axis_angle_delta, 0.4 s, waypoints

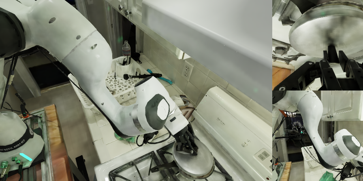R 612 -392 138, 37 -55 -75, 80 59 -5, 22. Camera 291 -523 712, 34 64 -69, 88 -47 0

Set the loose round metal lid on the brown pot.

position: 1.4 -0.7 -0.8; rotation: -0.09 -0.92 0.37 1.7; gripper: 0.0
